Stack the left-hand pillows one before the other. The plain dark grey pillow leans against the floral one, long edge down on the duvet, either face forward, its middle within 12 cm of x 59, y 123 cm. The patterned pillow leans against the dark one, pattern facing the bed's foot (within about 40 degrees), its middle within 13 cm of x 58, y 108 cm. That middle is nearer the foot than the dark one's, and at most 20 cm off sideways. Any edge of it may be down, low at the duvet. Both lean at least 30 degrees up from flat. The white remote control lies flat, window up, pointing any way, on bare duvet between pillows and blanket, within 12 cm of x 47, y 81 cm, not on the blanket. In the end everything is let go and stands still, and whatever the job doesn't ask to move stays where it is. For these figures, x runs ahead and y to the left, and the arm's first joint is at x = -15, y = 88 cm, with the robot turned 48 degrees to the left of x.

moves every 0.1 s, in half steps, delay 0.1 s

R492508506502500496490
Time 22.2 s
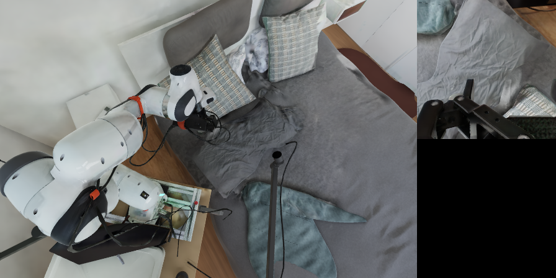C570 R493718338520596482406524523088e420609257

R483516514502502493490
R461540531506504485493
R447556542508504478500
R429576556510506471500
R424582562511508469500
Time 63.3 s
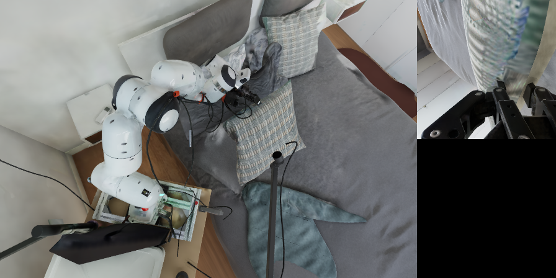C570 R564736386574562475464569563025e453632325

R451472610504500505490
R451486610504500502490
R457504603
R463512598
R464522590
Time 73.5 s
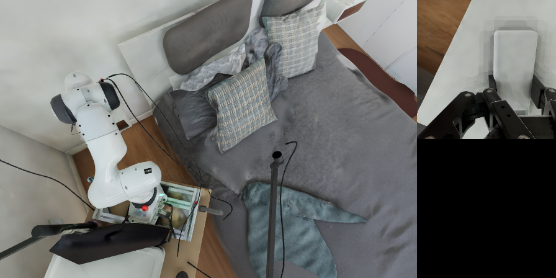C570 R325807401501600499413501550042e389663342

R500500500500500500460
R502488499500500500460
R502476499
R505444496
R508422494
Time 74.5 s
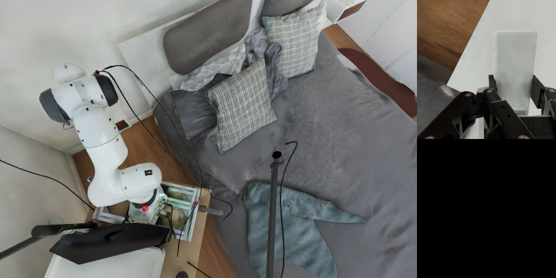C570 R332781399502600499414502551042e398643335

R615460465501506502490
R627468461500506503490
R630470461500508503490
R632470464498508501490
R630470461500506500490
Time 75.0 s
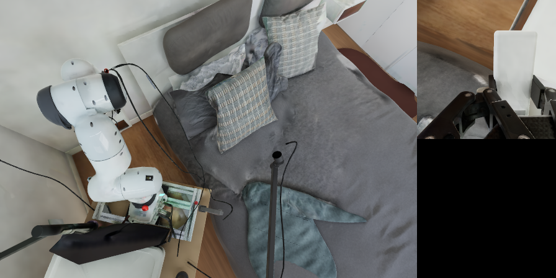C570 R364772391502600499418502557042e412626323

R630470461501506502490
R631470463501508502490
R631472463500508503490
R631470463501506502490
R628470462501506502490
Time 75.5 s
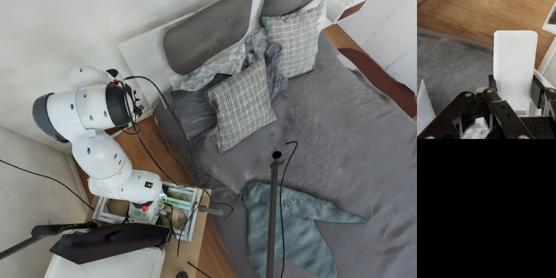C570 R399765383502600499422502562042e422615308

R630470461501508502490
R631476466501508502490
R632480464500506500490
R630494461500506500490
R628502462498508501490
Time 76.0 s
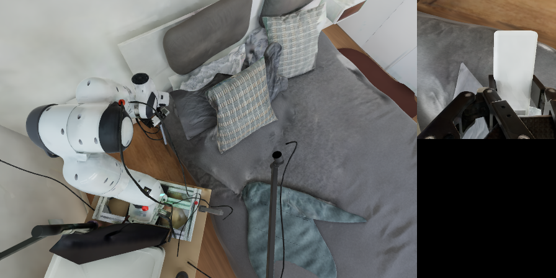C570 R433759373501600499426501568042e427610295

R627520461501508502490
R628530462501508502490
R626542462500508500490
R625544465500508500490
R626544466502506499490
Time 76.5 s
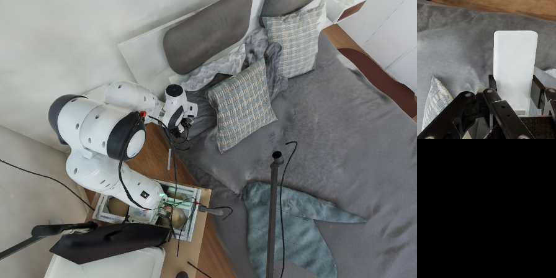C570 R466766363501600499432502574042e436612297

R627544464503508500490
R627544464501508502490
R626542466500508500490
R628544465500508500490
R626544466500508500490
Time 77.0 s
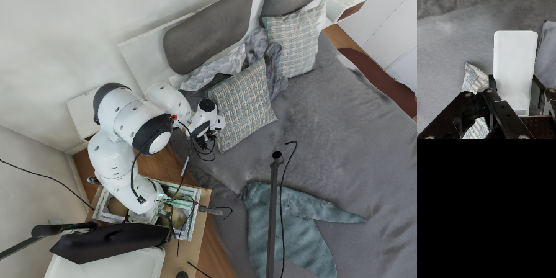C570 R499777353501600499438502578042e452620306

R628544465501508502490
R628542465501508502490
R624546466501508502490
R620548469500506500490
R609564477500506500490
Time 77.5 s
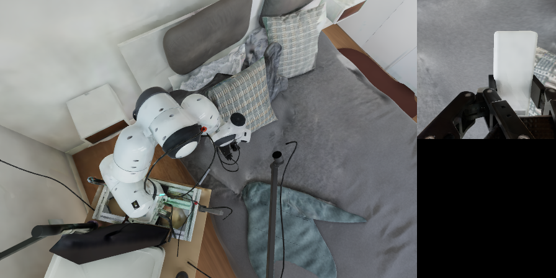C570 R532789342501600499444502583042e472633309

R604574479501506502490
R588594486
R581606492503504500490
R568616500e554620516
R564620503e545628515
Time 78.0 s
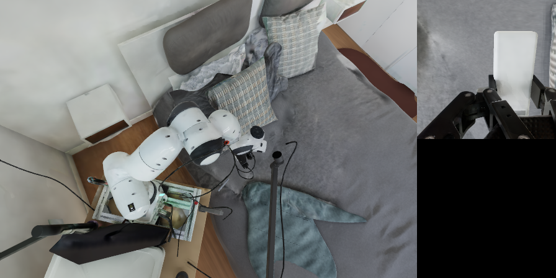C570 R555812337500600499448501585042e489657310

R552606505500502500490
R541594503
R526572500
R516562500
R506544501
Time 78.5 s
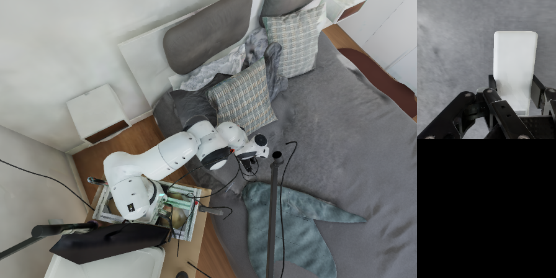C570 R565837337500600499449501586042e496683312

R505532503
R504518502
R503512500
R503506500
R503506500
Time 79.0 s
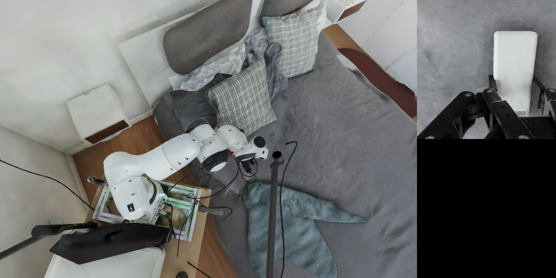C570 R565843337500600499449501586042e496690312

R503506500
R503506500
R503506500
R503506500
R503506500
R503506500
R503504500502500499521
R503504500502500499521
R503504500502500499521
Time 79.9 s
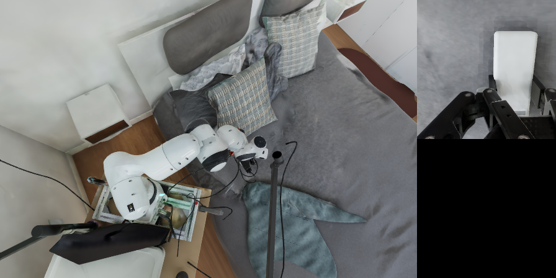C570 R565843337500600499449501586046e496690312

R502502499500500500513
hold
hold
hold
hold
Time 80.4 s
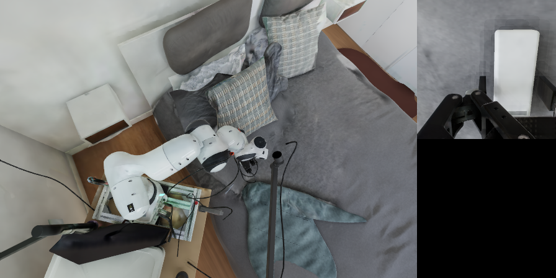C570 R565844337500600499449501586062e497690311

R499488498
R500474500
R498442501
R497418500
R483396501
R472388504
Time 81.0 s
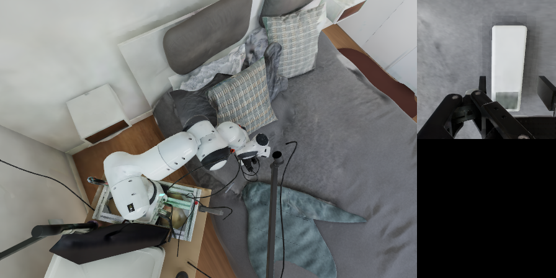C570 R566831338500600500449500586062e495678311

R457390506
R449394510
R446396509
R447394511
R457410506
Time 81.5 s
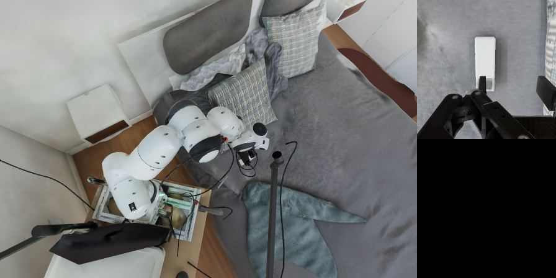C570 R555803341500600499449501586062e486652311

R462428504
R478460502
R488476501
R497490500
hold
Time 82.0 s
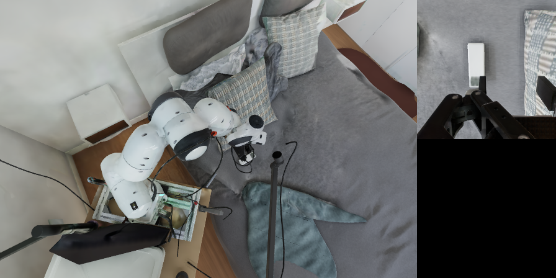C570 R548789342500600499449501586062e477639309

hold
hold
hold
hold
hold
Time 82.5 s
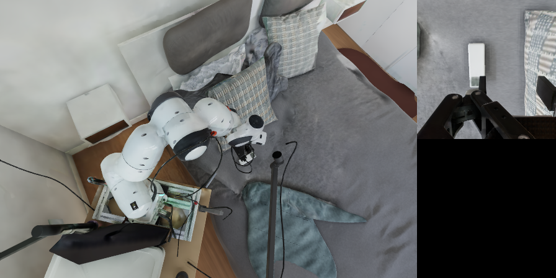C570 R548789342500600499449501586062e477638309

hold
hold
hold
hold
hold
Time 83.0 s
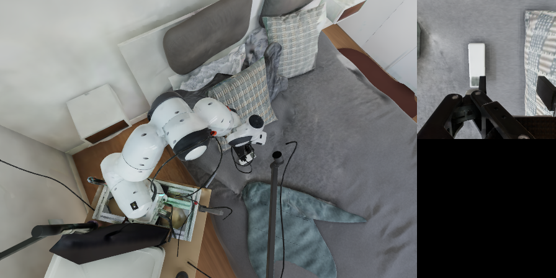C570 R548789342500600499449501586062e477638309

hold
hold
hold
hold
hold
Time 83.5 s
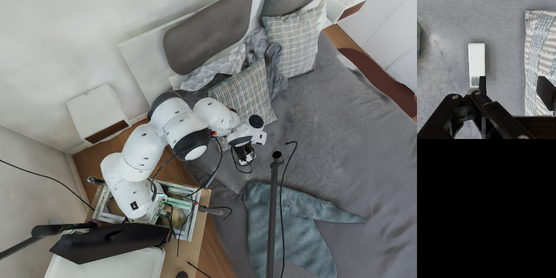C570 R548789342500600499449501586062e477638309

done
